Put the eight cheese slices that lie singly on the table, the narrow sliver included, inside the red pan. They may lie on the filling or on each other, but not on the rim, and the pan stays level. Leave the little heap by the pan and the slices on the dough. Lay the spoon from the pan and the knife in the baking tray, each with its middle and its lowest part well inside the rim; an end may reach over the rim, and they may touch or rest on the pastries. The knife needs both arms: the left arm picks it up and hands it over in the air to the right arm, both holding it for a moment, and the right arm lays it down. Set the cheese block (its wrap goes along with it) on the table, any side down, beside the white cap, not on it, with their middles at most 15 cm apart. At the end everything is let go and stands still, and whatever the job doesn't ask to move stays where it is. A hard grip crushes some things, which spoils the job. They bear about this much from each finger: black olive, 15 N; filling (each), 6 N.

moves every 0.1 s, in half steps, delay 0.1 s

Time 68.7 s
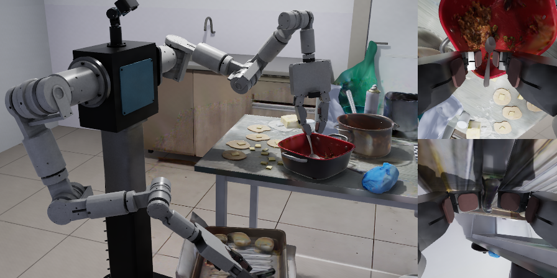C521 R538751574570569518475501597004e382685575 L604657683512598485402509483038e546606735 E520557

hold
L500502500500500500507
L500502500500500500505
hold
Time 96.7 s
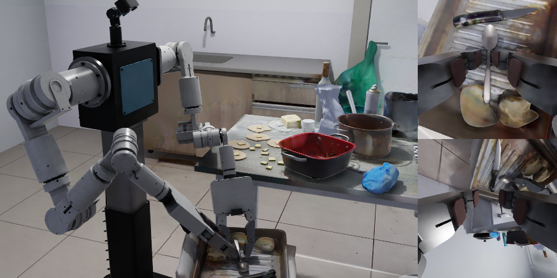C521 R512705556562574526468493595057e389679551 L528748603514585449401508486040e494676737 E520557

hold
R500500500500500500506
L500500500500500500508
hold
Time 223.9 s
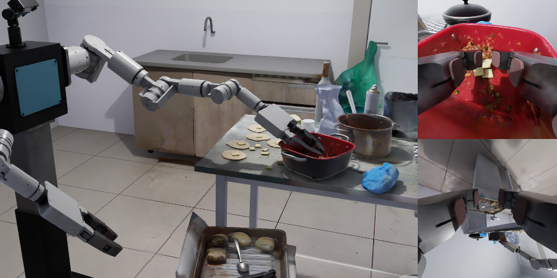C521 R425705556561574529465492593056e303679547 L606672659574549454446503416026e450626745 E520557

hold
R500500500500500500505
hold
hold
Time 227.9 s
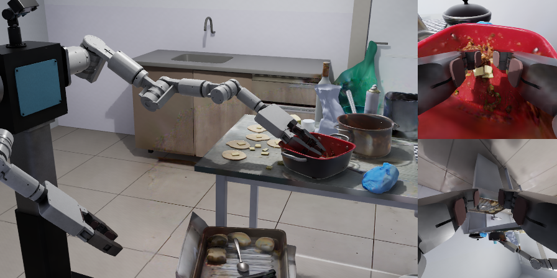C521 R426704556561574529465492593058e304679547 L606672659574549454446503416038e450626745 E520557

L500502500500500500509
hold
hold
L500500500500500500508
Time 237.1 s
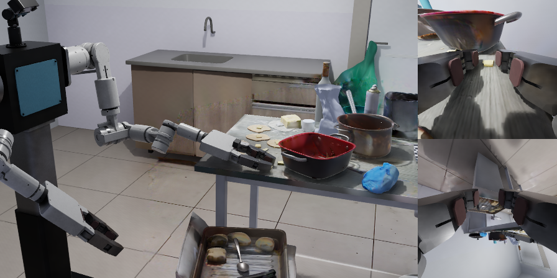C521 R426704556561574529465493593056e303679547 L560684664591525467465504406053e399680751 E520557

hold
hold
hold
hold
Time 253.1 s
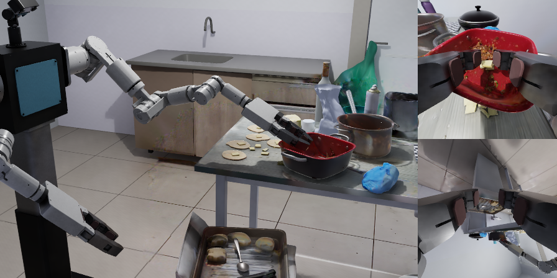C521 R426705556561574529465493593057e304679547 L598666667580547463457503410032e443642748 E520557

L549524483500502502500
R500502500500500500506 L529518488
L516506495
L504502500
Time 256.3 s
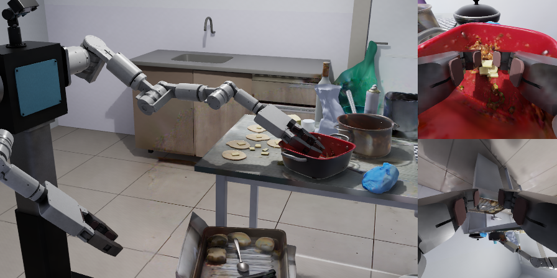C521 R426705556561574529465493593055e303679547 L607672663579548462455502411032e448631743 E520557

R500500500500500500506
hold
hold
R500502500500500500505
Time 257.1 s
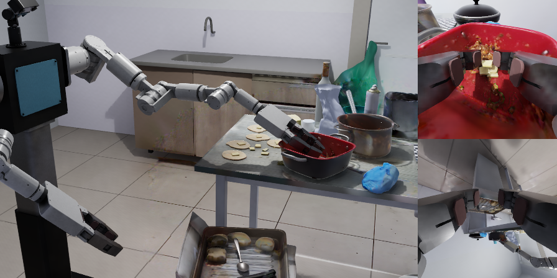C521 R426705556561574529465493593058e303679547 L607672663579548462455502411032e448631743 E520557

hold
hold
hold
hold
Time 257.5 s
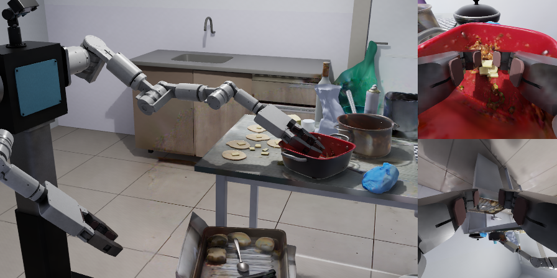C521 R426705556561574529465493593056e303679547 L607672663579548462455502411032e448631743 E520557

hold
hold
hold
hold
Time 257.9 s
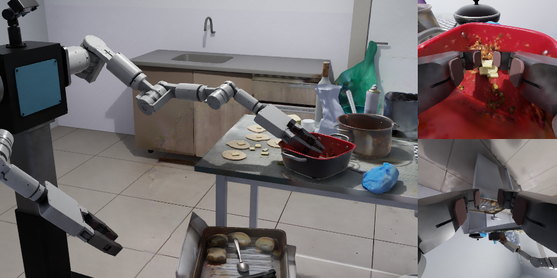C521 R426705556561574529465493593054e303679547 L607672663579548462455502411032e448631743 E520557

R500500500500500500505
hold
hold
R500500500500500500505
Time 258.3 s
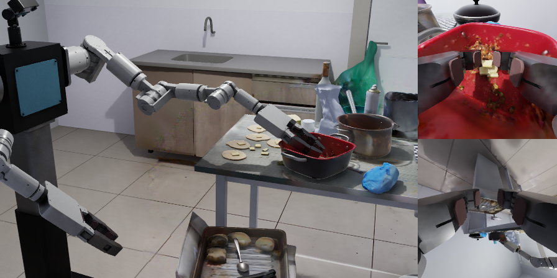C521 R426705556561574529465493593056e303679547 L607672663579548462455502411032e448631743 E520557

hold
hold
R500500500500500500506
hold
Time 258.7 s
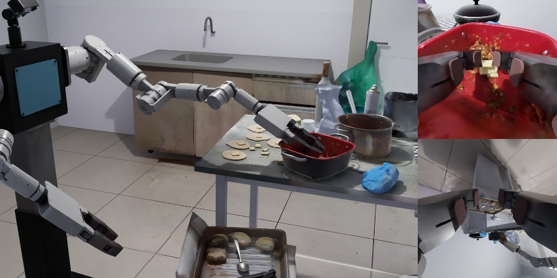C521 R426705556561574529465493593058e303679547 L607672663579548462455502411032e448631743 E520557

hold
R500502500500500500505
hold
hold
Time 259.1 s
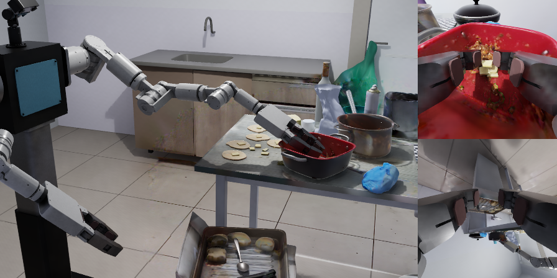C521 R426705556561574529465493593055e303679547 L607672663579548462455502411032e448631743 E520557

R500500500500500500505
hold
hold
hold
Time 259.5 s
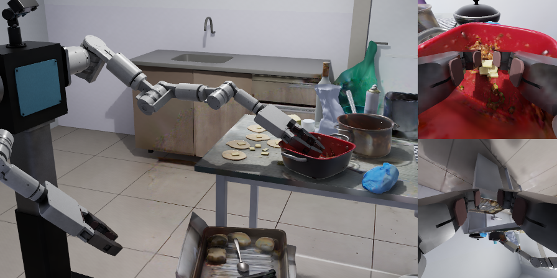C521 R426705556561574529465493593055e303679547 L607672663579548462455502411032e448631743 E520557

hold
L500500498500500500516
L500500500500500500516
hold
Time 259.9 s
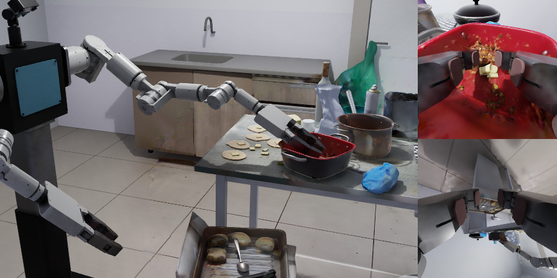C521 R426705556561574529465493593057e303679547 L607672663579548462455502411042e448631743 E520557

L502500500500500500507
hold
R500500500500500500505
L498502500500500500509
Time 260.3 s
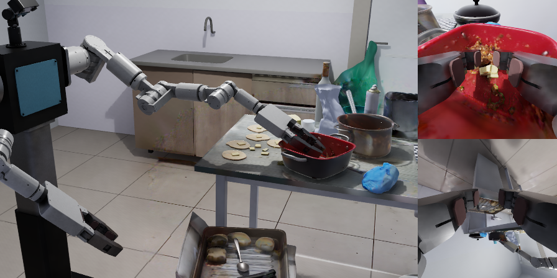C521 R426705556561574529465493593057e303679547 L608671663579548462455502411043e448631743 E520557

L500502500
R500500500500500500507
L500502500500500500506
hold
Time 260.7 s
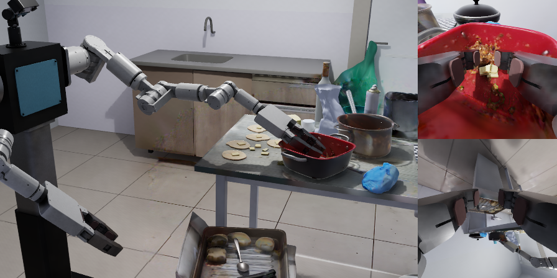C521 R426705556561574529465493593055e303679547 L608672663579548462455502411047e448631743 E520557

R500500500500500500506
L500500500500500500505
L500500500500500500506
R500502500500500500505
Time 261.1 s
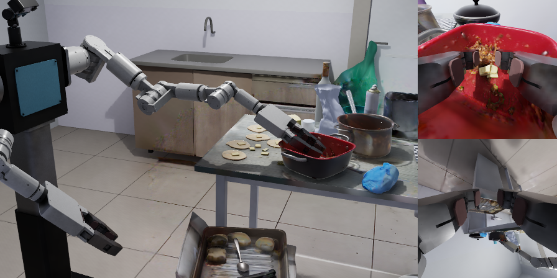C521 R426705556561574529465493593052e303679547 L608671663579548462455502411049e448631743 E520557

hold
L500500500500500500508
hold
hold
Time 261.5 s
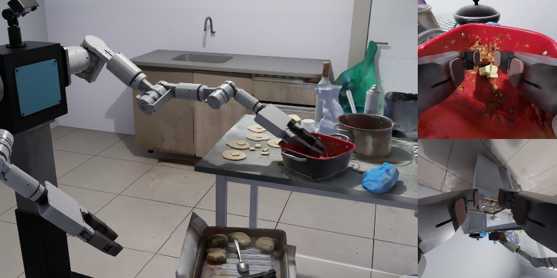C521 R426705556561574529465493593058e303679547 L608671663579548462455502411043e448631743 E520557

L500500500500500500507
hold
hold
hold
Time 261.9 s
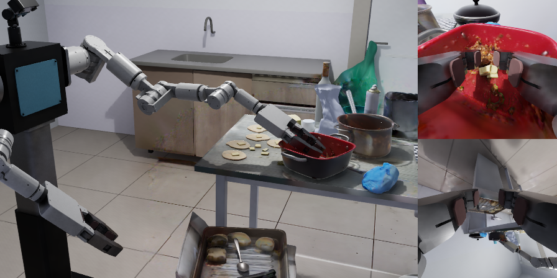C521 R426705556561574529465493593056e303679547 L608671663579548462455502411041e448631743 E520557

L500500500500500500508
hold
hold
L500500500500500500508
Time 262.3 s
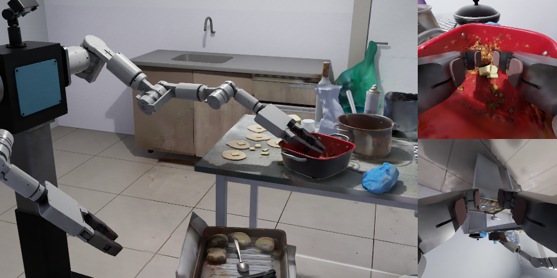C521 R426705556561574529465493593054e303679547 L608671663579548462455502411044e448631743 E520557

R500500500500500500505
hold
L500502500500500500507
R500500500500500500506
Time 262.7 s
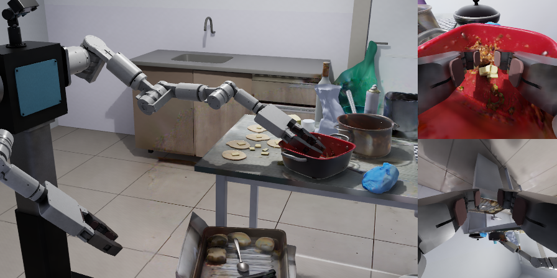C521 R426705556561574529465493593056e303679547 L608671663579548462455502411047e448631743 E520557

hold
L500500500500500500505
R500500500500500500506 L500500500500500500506
hold
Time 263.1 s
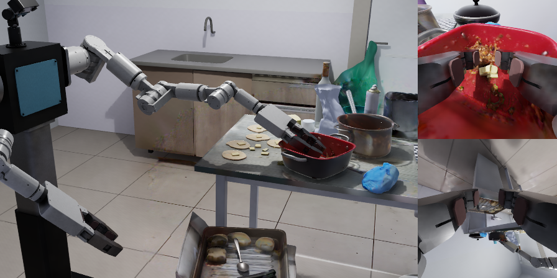C521 R426705556561574529465493593059e303679547 L608671663579548462455502411049e448631743 E520557

hold
R500500500500500500505 L500500502500500500508
hold
hold
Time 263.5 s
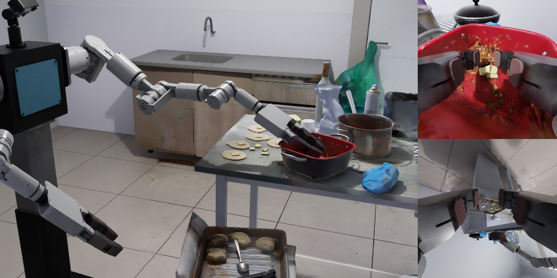C521 R426705556561574529465493593056e303679547 L608671663579548462455502411042e448631743 E520557

L500500500500500500508
hold
hold
L488494507500500500505
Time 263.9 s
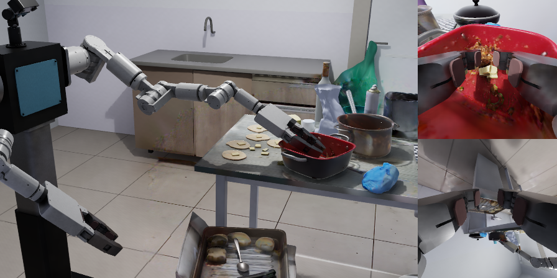C521 R426705556561574529465493593055e303679547 L608671663579548462455502411042e448631743 E520557

L477486513500502500505
L456472529
L440460542
L425452549500502498508
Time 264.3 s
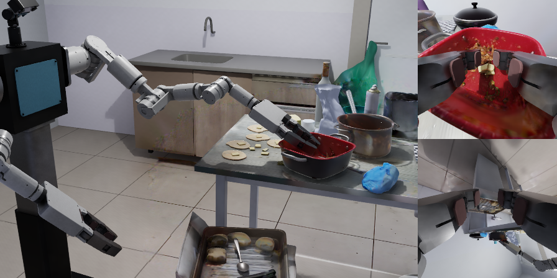C521 R425705555561574528465493594057e303679547 L600666665578548460454503411044e446638748 E520557

L417446556
L412444560498502496500
R500502500500500500505 L410440560498502496508
L410474568498502496506
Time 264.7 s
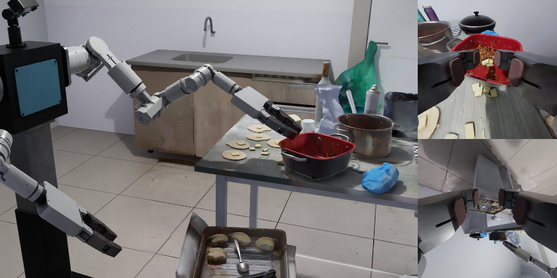C521 R425705555561574528465493594058e303679547 L583654676578546459452503412048e440650761 E520557

L415506574498502494500
R500500500500500500506 L435568573498500494512
L454600565497500492514
L464618557498500496500
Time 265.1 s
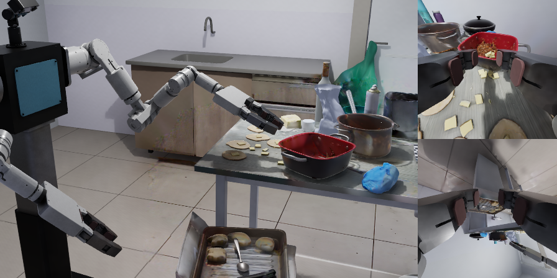C521 R425705555561574528465493594055e303679547 L568658690580541457451502413053e427663775 E520557

R500500500500500500505 L471610548498500496509
L480580531e431538518
L487556519e456524507
L495522508498500500507
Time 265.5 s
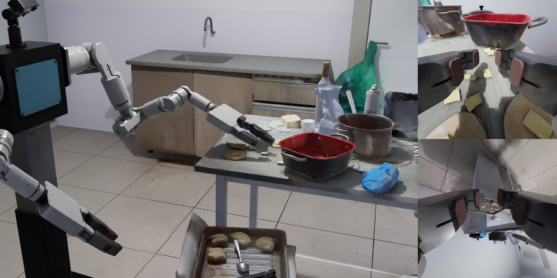C521 R426705556561574529465493593055e303679547 L562677700581539457452503412055e410673783 E520557

L498506502
hold
L500502500500500500506
hold
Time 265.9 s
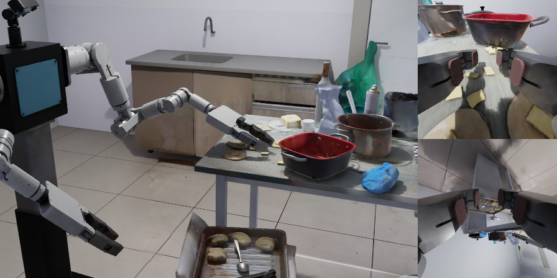C521 R426705556561574529465493593057e304679547 L562678701582538457452503412057e407674784 E520557

hold
hold
R500500500500500500505 L500500500500500500507
hold
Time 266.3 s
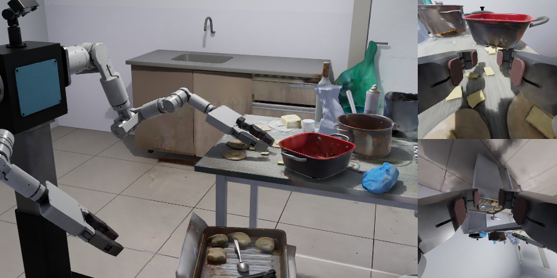C521 R426705556561574529465493593057e304679547 L562678701582538457452503412057e407674784 E520557

hold
R500502500500500500505 L500500500500500500508
hold
hold
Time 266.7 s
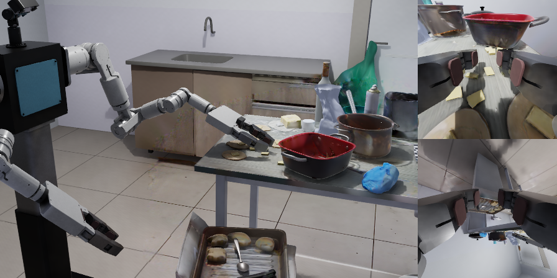C521 R426705556561574529465493593054e304679547 L562678701582538457452503412053e407674784 E520557

R500500500500500500506 L500500500500500500508
hold
hold
R500500500500500500506 L500502500500500500507
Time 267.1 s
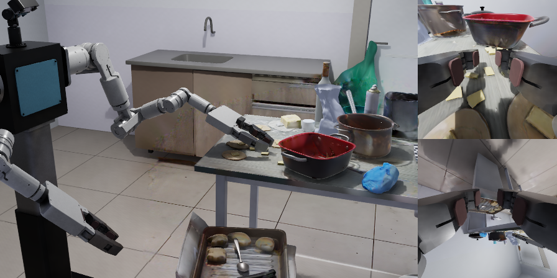C521 R426705556561574529465493593055e304679547 L562678701582538457452503412054e407674784 E520557

hold
hold
R500502500500500500505
L500500500500500500505
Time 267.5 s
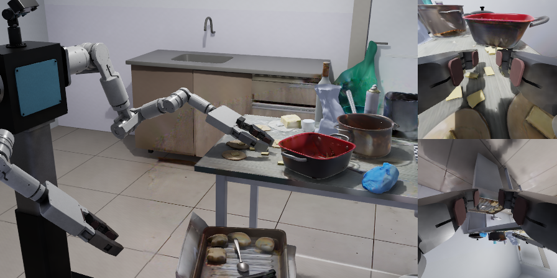C521 R426705556561574529465493593058e304679547 L562678701582538457452503412057e407674784 E520557

hold
hold
L500500500500500500509
hold
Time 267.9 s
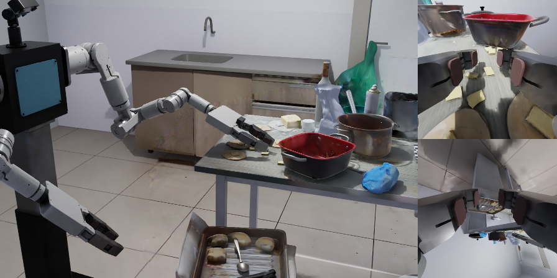C521 R426705556561574529465493593056e304679547 L562678701582538457452503412059e407674784 E520557

hold
R500500500500500500505 L500500500500500500507
hold
hold
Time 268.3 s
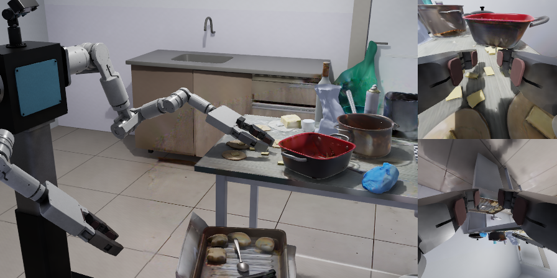C521 R426705556561574529465493593055e304679547 L562678701582538457452503412055e407674784 E520557

R500500500500500500505 L500500500500500500505
hold
hold
R500500500500500500506
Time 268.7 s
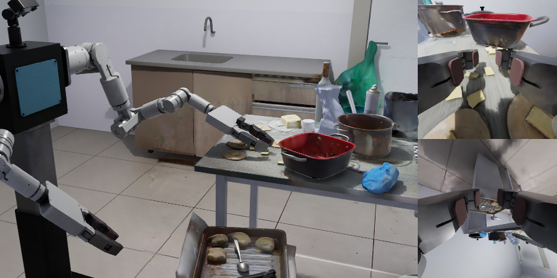C521 R426705556561574529465493593055e304679547 L562678701582538457452503412052e407674784 E520557

L500500500500500500507
hold
R500500500500500500505
L500502500500500500508
